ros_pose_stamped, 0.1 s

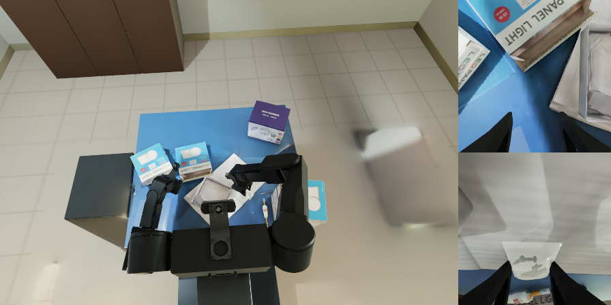R 372 -133 18, -26 -28 -92, 75 -66 -1, 37. L 397 216 125, 38 -20 -90, -46 -89 0, 45. Camera -139 -20 1330, 50 -3 -87, -7 -100 -1
right_pose: {position: {x: 0.3716, y: -0.1331, z: 0.0184}, orientation: {x: 0.893, y: 0.405, z: -0.179, w: 0.074}}
right_gripper: {position: 0.0373}
left_pose: {position: {x: 0.3974, y: 0.2155, z: 0.1249}, orientation: {x: 0.947, y: -0.232, z: 0.214, w: 0.053}}
left_gripper: {position: 0.0450}

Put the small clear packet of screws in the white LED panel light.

right_pose: {position: {x: 0.3784, y: -0.1370, z: 0.0611}, orientation: {x: 0.896, y: 0.399, z: -0.178, w: 0.079}}
right_gripper: {position: 0.0312}
left_pose: {position: {x: 0.3975, y: 0.2156, z: 0.1250}, orientation: {x: 0.947, y: -0.232, z: 0.213, w: 0.053}}
left_gripper: {position: 0.0458}
